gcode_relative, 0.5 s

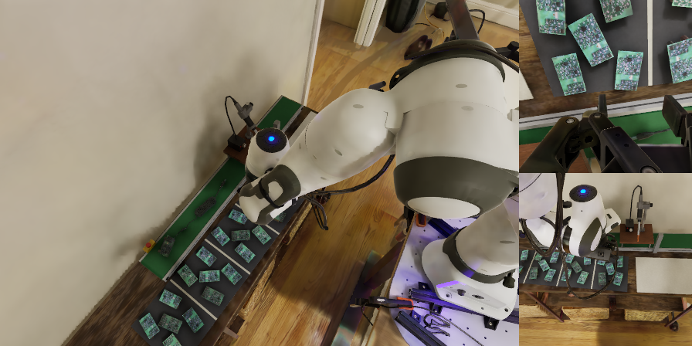R 570 52 122, 20 -6 -98, 24 97 -1, 57. Camera 311 430 993, 27 -43 -86, -85 -53 0

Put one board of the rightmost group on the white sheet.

G91 G1 X8.5 Y-2.5 Z-24.6 A-0.2 B0.5 C-1.1 S57.1
